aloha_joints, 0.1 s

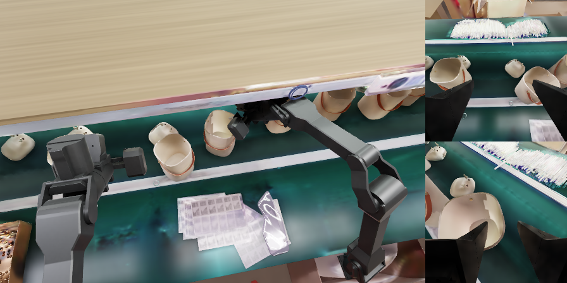R joints 23 118 101 -30 -15 -16, 493 -50 157, 50 50 -70, 71 -70 1, 44. L joints 0 69 73 -45 0 1, 348 307 277, 76 -1 -65, -2 -100 -1, 86. Camera 55 101 822, 46 -8 -88, -17 -99 0
[-0.001, 1.211, 1.281, -0.784, 0.008, 0.014, 1.00, 0.405, 2.058, 1.761, -0.522, -0.269, -0.283, 0.51]

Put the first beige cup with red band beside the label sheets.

[-0.001, 1.211, 1.281, -0.784, 0.008, 0.014, 1.00, 0.411, 2.109, 1.836, -0.571, -0.256, -0.288, 0.35]
